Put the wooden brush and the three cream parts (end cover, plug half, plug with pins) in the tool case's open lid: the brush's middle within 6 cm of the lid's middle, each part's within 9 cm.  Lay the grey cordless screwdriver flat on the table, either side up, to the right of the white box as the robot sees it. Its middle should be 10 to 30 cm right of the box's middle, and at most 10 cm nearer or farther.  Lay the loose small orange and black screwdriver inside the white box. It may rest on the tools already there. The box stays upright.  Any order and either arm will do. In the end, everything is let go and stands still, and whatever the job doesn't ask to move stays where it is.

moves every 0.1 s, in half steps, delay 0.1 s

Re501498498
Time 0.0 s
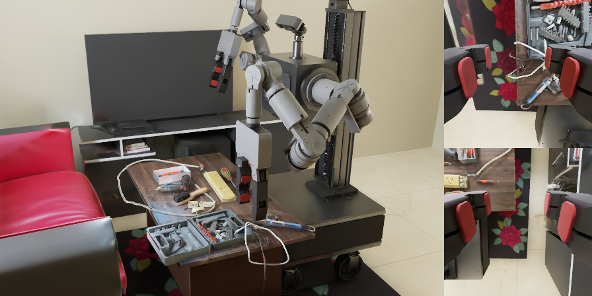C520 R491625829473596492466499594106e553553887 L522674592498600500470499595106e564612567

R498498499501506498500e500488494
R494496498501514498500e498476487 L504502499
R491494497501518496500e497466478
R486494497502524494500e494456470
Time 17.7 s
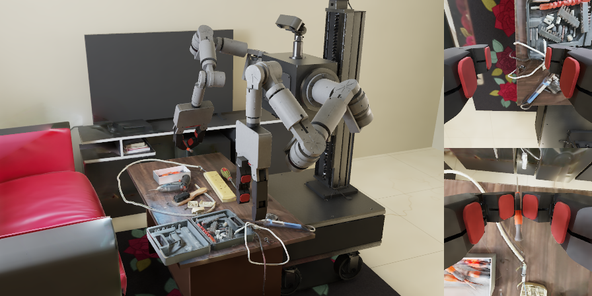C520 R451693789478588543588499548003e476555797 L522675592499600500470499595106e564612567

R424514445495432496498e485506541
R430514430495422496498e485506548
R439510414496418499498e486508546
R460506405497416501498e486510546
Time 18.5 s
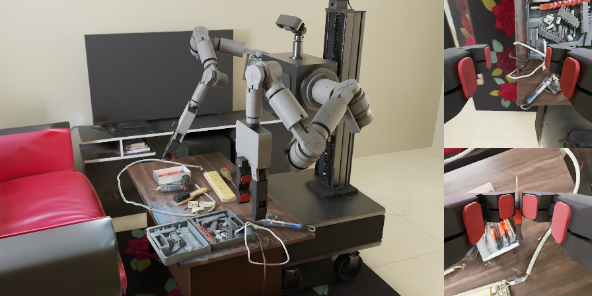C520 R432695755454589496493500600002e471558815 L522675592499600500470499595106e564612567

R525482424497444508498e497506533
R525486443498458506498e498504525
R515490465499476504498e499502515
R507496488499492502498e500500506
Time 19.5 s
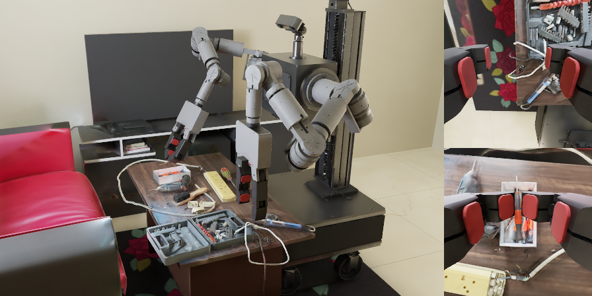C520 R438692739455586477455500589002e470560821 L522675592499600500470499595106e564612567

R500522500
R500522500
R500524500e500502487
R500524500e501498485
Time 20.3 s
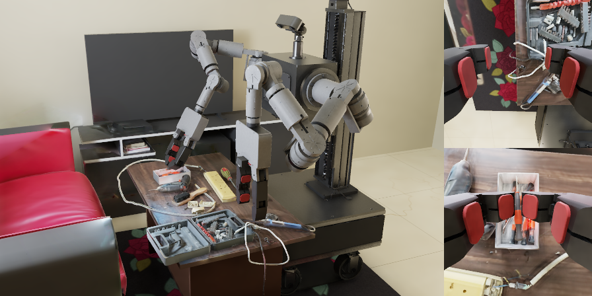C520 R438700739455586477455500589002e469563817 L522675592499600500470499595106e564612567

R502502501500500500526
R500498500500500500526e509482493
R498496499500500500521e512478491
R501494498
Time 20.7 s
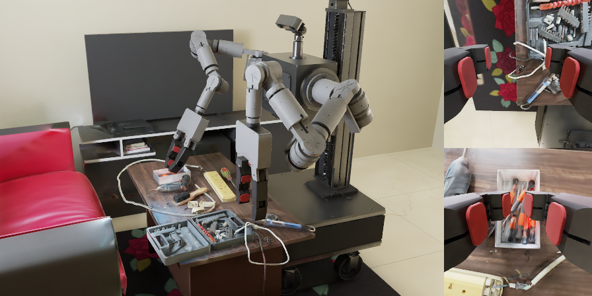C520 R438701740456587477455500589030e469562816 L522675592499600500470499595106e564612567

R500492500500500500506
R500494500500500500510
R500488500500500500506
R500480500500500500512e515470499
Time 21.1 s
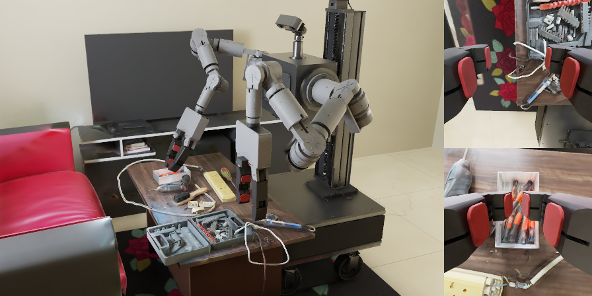C520 R438699740456587478455500589042e471559816 L522675592499600500470499595106e564612567

R500464500500500500540e525454502
R501448498500500500540
R500450500500500500536
R501460498498500499525
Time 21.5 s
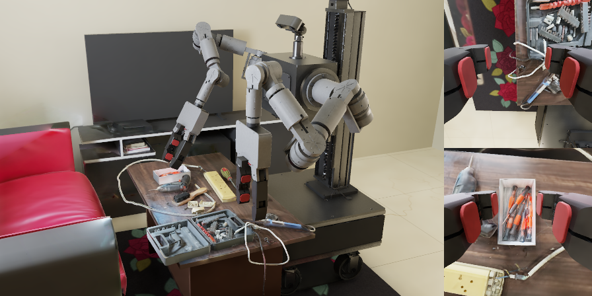C520 R438692740456587478455500589089e474552817 L522675592499600500470499595106e564612567

R500480500500500500509
R499496502e508488495
hold
hold
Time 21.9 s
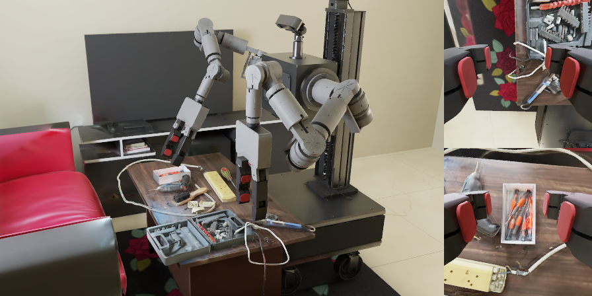C520 R439688740456587477455500589106e476549818 L522675592499600500470499595106e564612567

hold
hold
R494498498e500500500
R478494496501502503500e499502496
R457492495504502508500e497504484
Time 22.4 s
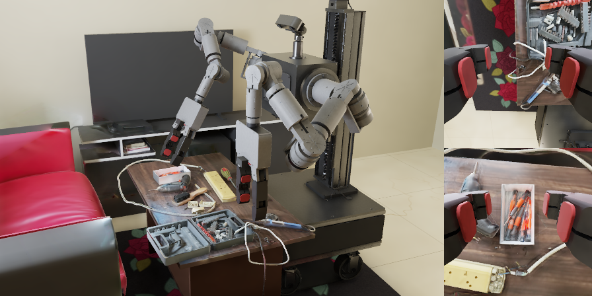C520 R436687740455586478456499590106e477548817 L522675592499600500470499595106e564612567

R438486488505502510500e496506475
R423480485507504511500e496510469
R413476481508504513500e495512462
R411474481508506513500e495516456
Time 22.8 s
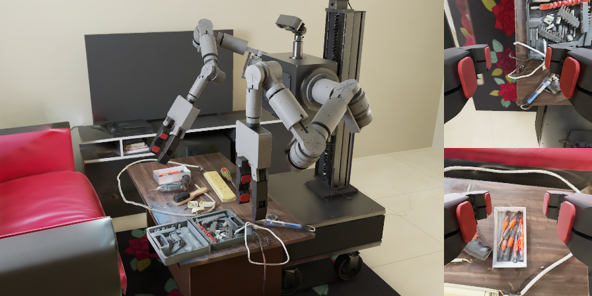C520 R422683737448583482458493590106e476550812 L522675592499600500470499595106e564612567

R413470477509508512500e496518452
R420470475509508510500e498522446
R431474473509510505500e499524444
R444478471508510503500e500526441
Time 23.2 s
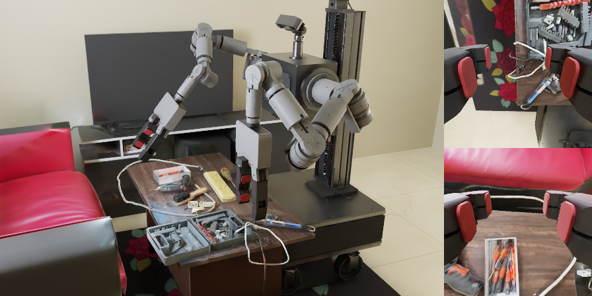C520 R401676732439579492465482592106e475554800 L522675592499600500470499595106e564612567

R463486472507510498500e504528442
R480494472507512492500e507530441
R498504471505512487500e508530441
R524518468502510482500e512530443
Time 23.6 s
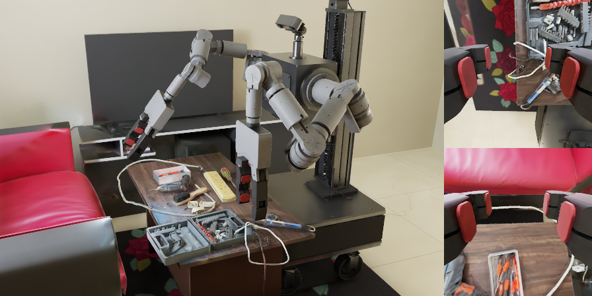C520 R396674726443582501472479594106e477560788 L522675592499600500470499595106e564612567

R543526469501508479500e515530448
R562536465499508474500e517532447
R577542462498506470500e519532447
R584538462496506469500e520530452
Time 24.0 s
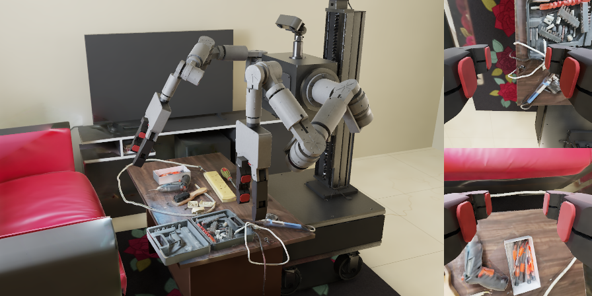C520 R405679720456590504474483595106e479566779 L522675592499600500470499595106e564612567

R595540460494502468500e520528456
R600538459494500468500e521526461
R598534459494500470500e520526463
R593530461493500472500e520524467
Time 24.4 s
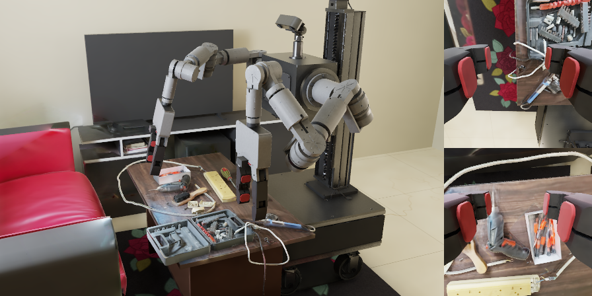C520 R424687712478598501473493596106e483571770 L522675592499600500470499595106e564612567

R580520467494500476500e516518474
R567514473494500481500e514514479
R547510481497498486500e509510486
R528506487496500492500e505508491
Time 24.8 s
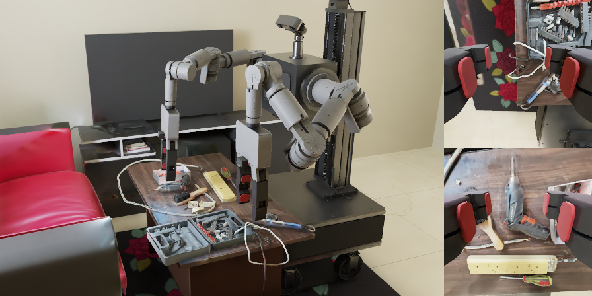C520 R440691706494600496473502596106e486574765 L522675592499600500470499595106e564612567

R512504496e500500500
hold
hold
hold
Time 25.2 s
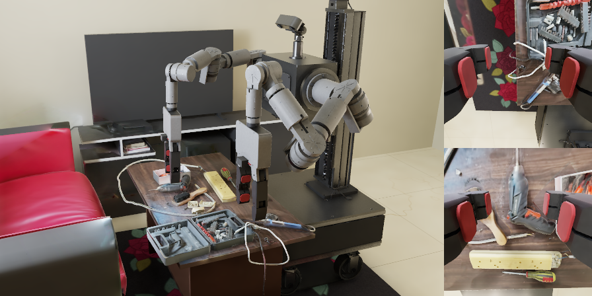C520 R444693705498600496473503596106e487575764 L522675592499600500470499595106e564612567

hold
R498510499500500500490e512512485
R499520497500500500490e513516481
R501524496500500500496
R501526498500500500492
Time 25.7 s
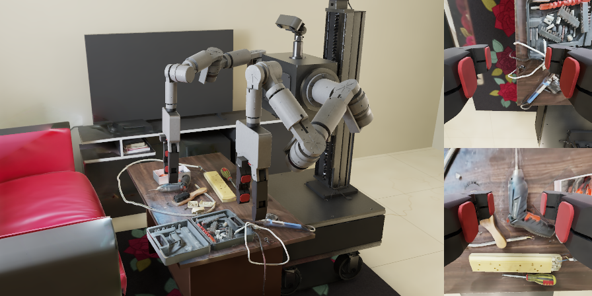C520 R442695705497600495473503596091e488575763 L522675592499600500470499595106e564612567

R499526497500500500496
R498526499500500500494e507520488
R498526499500500500496
R501526496500500500493
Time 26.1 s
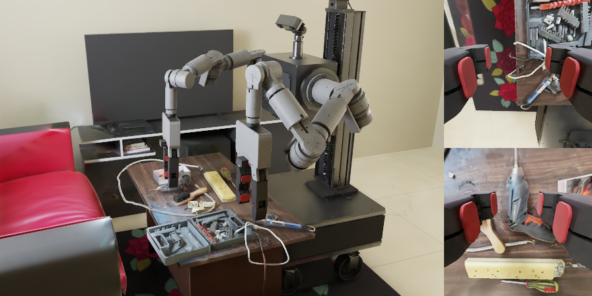C520 R442701704497600496473503596073e489579761 L522675592499600500470499595106e564612567

R501526498500500500496
R500526500500500500493
R500522500500500500496
R500520500500500500495
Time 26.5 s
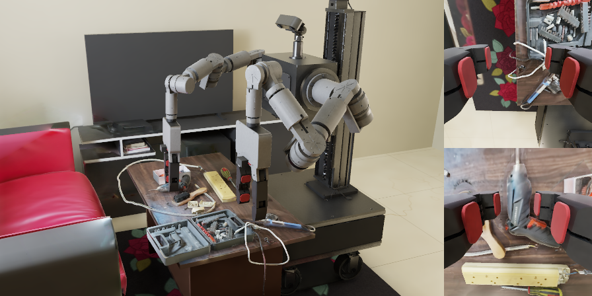C520 R443705704497600495473504596070e489582760 L522675592499600500470499595106e564612567

R500516500500500500492
R500514500500500500494
R500510500500498500482
R497508501500500500480
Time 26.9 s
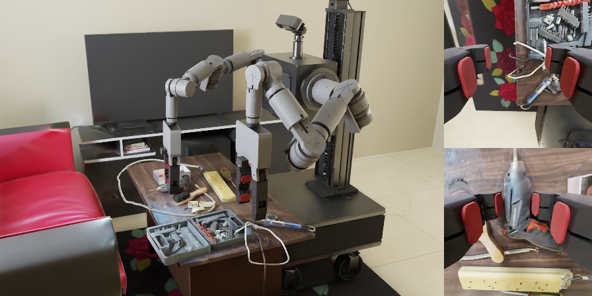C520 R443709704497600495472504596051e489584760 L522675592499600500470499595106e564612567

R498504499500500500465
R500502500500500500468
R500502500500500500474
R500502500500500500476
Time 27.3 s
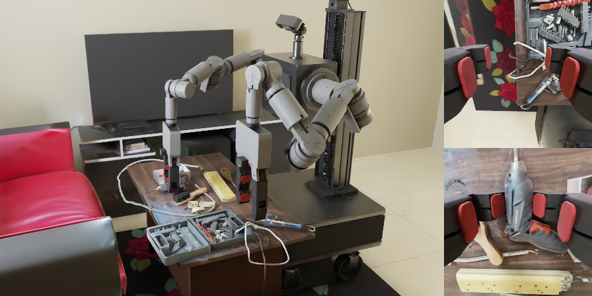C520 R442710704497600496473503596031e489584760 L522675592499600500470499595106e564612567

R500502500500500500477
R500502500500500500477
R500490500500500500478
R500478500
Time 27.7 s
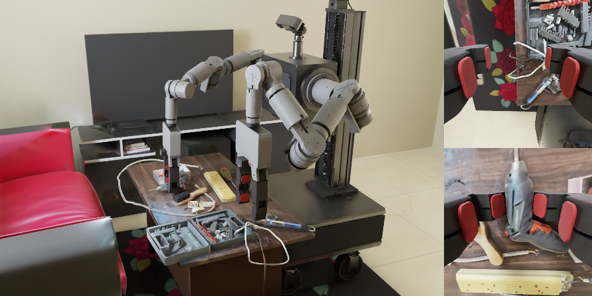C520 R442710704497600496473503596030e489584760 L522675592499600500470499595106e564612567

R500456500
R500438500
R500426500
R500416500
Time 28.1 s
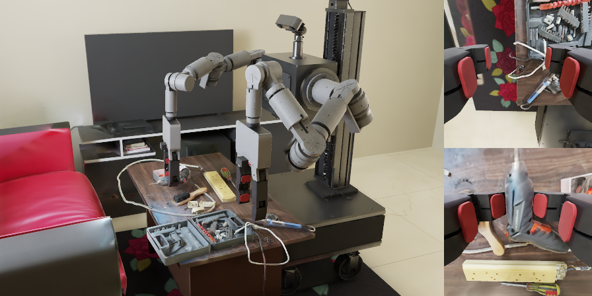C520 R443701705497600496473503596030e489580760 L522675592499600500470499595106e564612567

R498448499
R498486499
hold
hold
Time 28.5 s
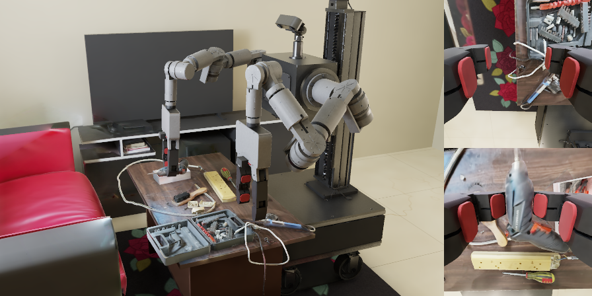C520 R442691704497600495472504596029e490574761 L522675592499600500470499595106e564612567

hold
hold
hold
R485498512500508500490e495502502
R443496545498528499490e484506514
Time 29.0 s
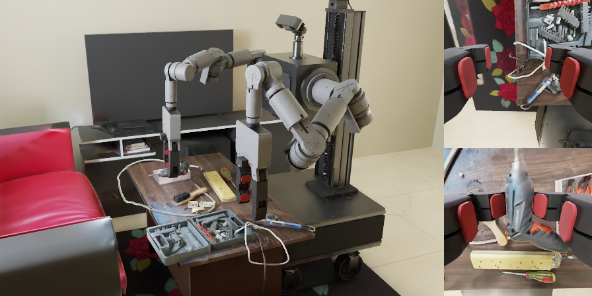C520 R442692705497600495474504597029e489576762 L522675592499600500470499595106e564612567

R399494591498552499490e470512525
R370496642499572497490e459516536
R379502677499582496490e455520541
R401508698502584494490e457520542
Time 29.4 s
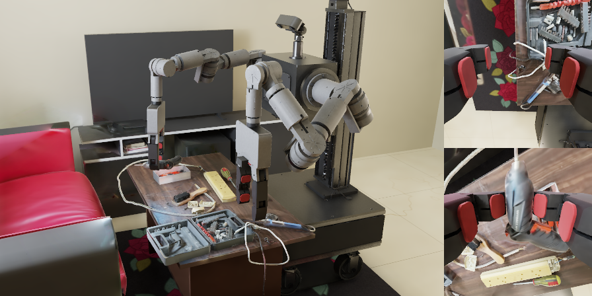C520 R421691727496600495515505599028e484577767 L522675592499600500470499595106e564612567

R431512698503578492490e461514543
R463514667503564492490e469510540
R484510605501540496490e484508522
R496504541501516498490e493504508
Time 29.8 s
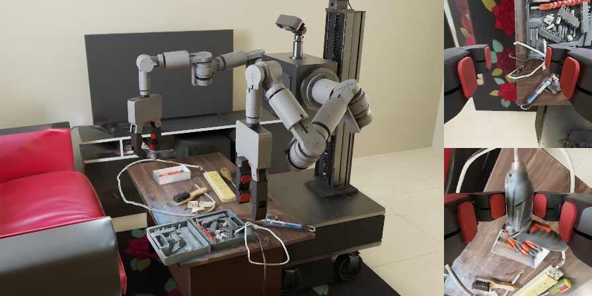C520 R407693766499600499565501576028e476581775 L522675592499600500470499595106e564612567

R501502504
hold
hold
hold
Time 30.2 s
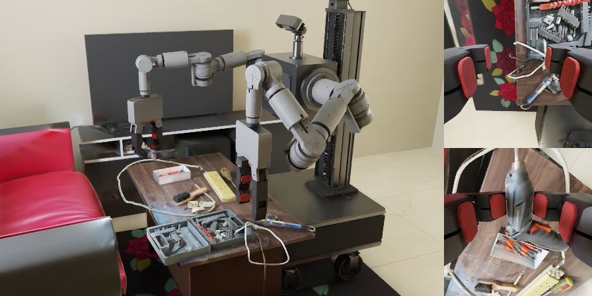C520 R408694766500600499565501576028e476582775 L522675592499600500470499595106e564612567

hold
R500510500
R500518500
R500522500
R500524500
R500524500
